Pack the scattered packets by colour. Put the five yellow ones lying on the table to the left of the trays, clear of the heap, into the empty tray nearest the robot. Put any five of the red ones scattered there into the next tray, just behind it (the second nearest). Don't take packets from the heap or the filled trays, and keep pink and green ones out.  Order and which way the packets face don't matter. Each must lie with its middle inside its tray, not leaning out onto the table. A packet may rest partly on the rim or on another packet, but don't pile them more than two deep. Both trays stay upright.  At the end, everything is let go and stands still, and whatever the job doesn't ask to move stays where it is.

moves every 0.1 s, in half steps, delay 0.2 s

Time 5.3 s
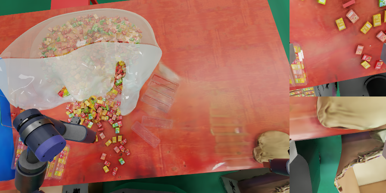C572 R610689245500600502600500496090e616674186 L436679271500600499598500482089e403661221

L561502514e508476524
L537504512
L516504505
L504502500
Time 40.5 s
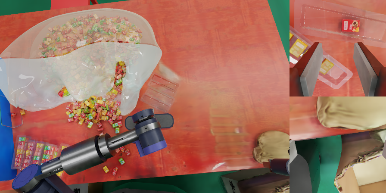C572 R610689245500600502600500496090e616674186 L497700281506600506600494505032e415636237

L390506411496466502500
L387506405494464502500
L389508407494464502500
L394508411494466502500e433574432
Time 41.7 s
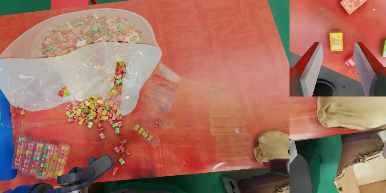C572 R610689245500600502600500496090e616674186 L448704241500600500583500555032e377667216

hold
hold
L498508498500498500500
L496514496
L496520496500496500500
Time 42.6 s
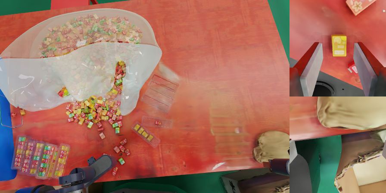C572 R610689245500600502600500496090e616674186 L448708240500600500582500557032e376669213

L498506500e505508488
L500502498500500500478
L500502500500500500478
L500500500500500500491
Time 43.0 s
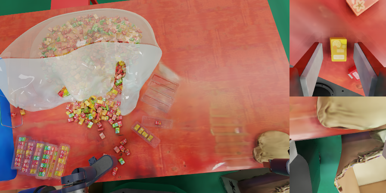C572 R610689245500600502600500496090e616674186 L448710240501600500582499558025e376671211

L500500500500500500493
L500500500500500500494
L500500500500500500494
L500488500
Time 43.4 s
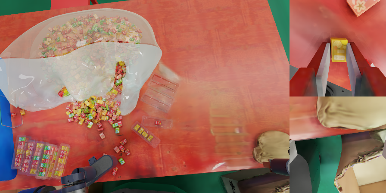C572 R610689245500600502600500496090e616674186 L448711240501600500582499558016e376671211

L500476500
L517464509500508500490
L531454516500518500490
L560462534500538500504
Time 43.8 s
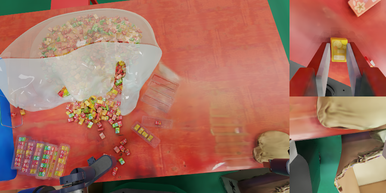C572 R610689245500600502600500496090e616674186 L448708240500600500583500556016e378669212

L583476546500554500500
L602488557500572498490e572442561
L613496565500586498490e580434559
L617502566502588500504
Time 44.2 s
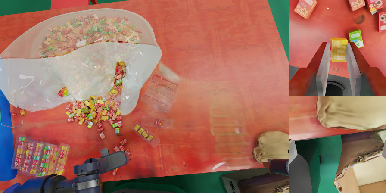C572 R610689245500600502600500496090e616674186 L461702248500600499597500526016e388661223

L617504566502588500500
L606508561500576500490
L596508554500562500490
L569508537502540500504
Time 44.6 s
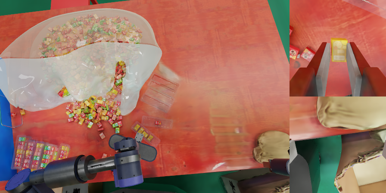C572 R610689245500600502600500496090e616674186 L485703261500600499592500461016e405646234

L546508525502524500500
L521508511500510500490
L506506502
L502502500500500500504
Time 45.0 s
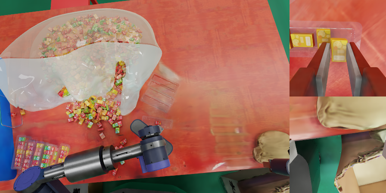C572 R610689245500600502600500496090e616674186 L497705268499600500578500437016e418636236

Le497492508
L500500500500500500490e495492508
hold
L500500500500500500504
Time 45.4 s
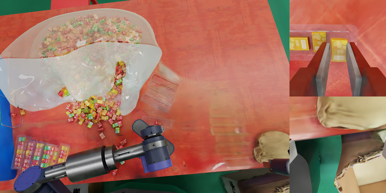C572 R610689245500600502600500496090e616674186 L498706268499600500578500437016e418635236

hold
L500500500500500500490
L500504502
L500508502500498500504
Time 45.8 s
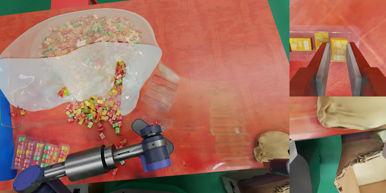C572 R610689245500600502600500496090e616674186 L498706268499600500578500437016e418635236

L500508500
L500508500500500500490
L500506500
L500502500500500500504e495488510
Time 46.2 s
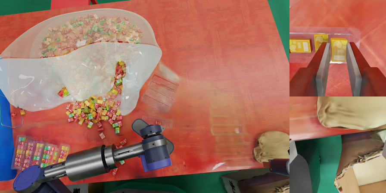C572 R610689245500600502600500496090e616674186 L498707269500600500578500438016e418635236

L500500500500500500514e495488510
L498500502500500500505
hold
hold
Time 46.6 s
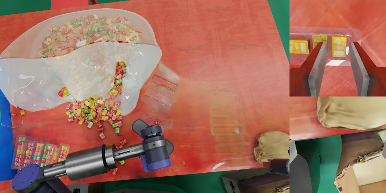C572 R610689245500600502600500496090e616674186 L498708268499600500578500437024e418634237

hold
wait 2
L500492500
L500484500
L468478500500504500500
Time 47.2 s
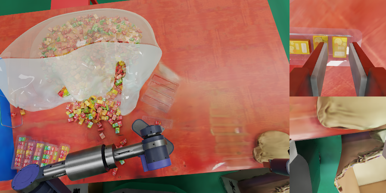C572 R610689245500600502600500496090e616674186 L498707268500600500578500438021e417634237

L434474500500510500500
L390486501500518500500
L362498499500524500500
L376508502500518502508
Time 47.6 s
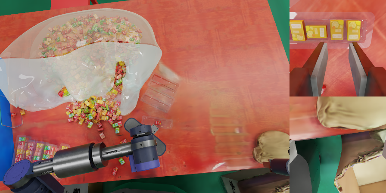C572 R610689245500600502600500496090e616674186 L489702268500600500574500433021e408636240

L408512500500512500508
L454510499
L484508501
hold
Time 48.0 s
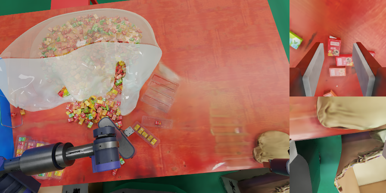C572 R610689245500600502600500496090e616674186 L467704268500600500566500425029e387641242

hold
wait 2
L500508500
L502514498
L502520498
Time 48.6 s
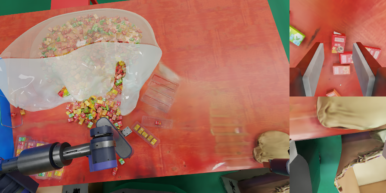C572 R610689245500600502600500496090e616674186 L466704268500600500565500424029e385642242

L500524498
L500522500
L500518500
L500512500
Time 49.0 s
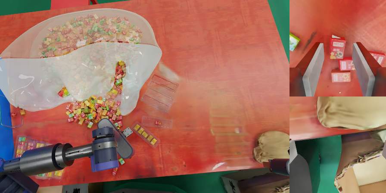C572 R610689245500600502600500496090e616674186 L467708268500600500565500424029e385643241

L500506500
L500504500500500502480
L500502500500500502480
L500500500500500500493
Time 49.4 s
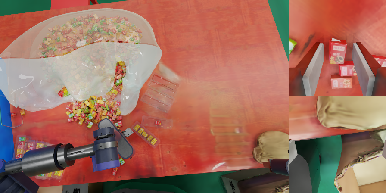C572 R610689245500600502600500496090e616674186 L467710268500600500565500424023e385644240

L500500500500500500493
L500500500500500500493
L500500500500500500504
L500488500
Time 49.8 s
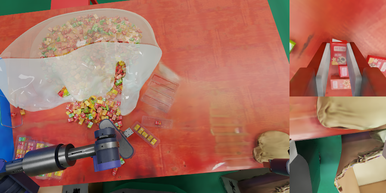C572 R610689245500600502600500496090e616674186 L467711268499600500565500424016e385644240

L500476500500500500490
L519464513500490498490
L540456527502478498504
L571468549504456498500
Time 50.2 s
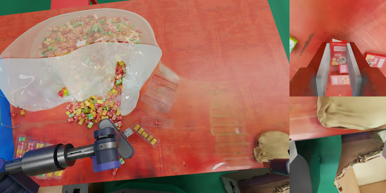C572 R610689245500600502600500496090e616674186 L467708268499600500566500425016e387642241

L595484566504436496490
L603498571502430494490
L605508569502430494504
L582510553502450496500e601462479
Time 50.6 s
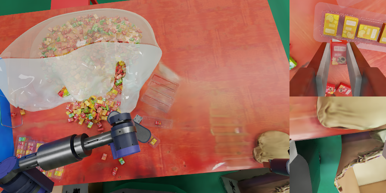C572 R610689245500600502600500496090e616674186 L482703280501600502589500455016e402636242

L559508536502470496490
L529506516502486498490
L510502503502498500504
hold
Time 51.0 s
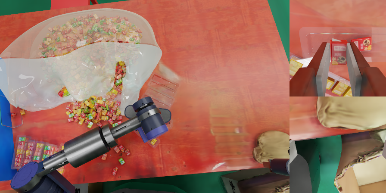C572 R610689245500600502600500496090e616674186 L497705290504600504599497486016e421629239

L500500500500500500490
hold
L500500500500500500504
L498504500
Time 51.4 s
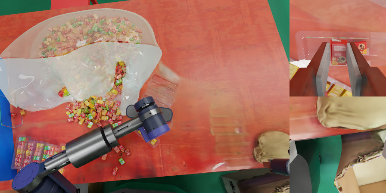C572 R610689245500600502600500496090e616674186 L498705290504600504599497487016e422628238

L496508498500500500490
L498508498
L500510500500500500504
L500506500
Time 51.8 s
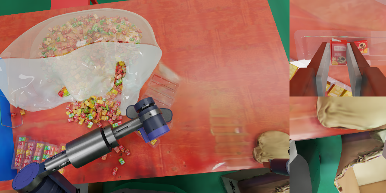C572 R610689245500600502600500496090e616674186 L497706290504600504599497487016e422629238

L498504500500500500490e493492509
L500502500500500500514e495492508
L498500500500500500505
hold
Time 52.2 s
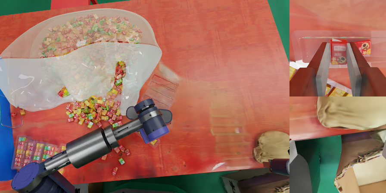C572 R610689245500600502600500496090e616674186 L497708289504600504599497486020e421629238

hold
hold
hold
hold
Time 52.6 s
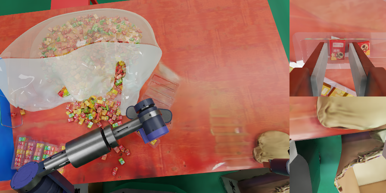C572 R610689245500600502600500496090e616674186 L497707290504600504599497486021e421628239

L500492500
L500484500
L483476479498490500500
L467470458498480500500
L439482428496460502500
L421492401494442502500
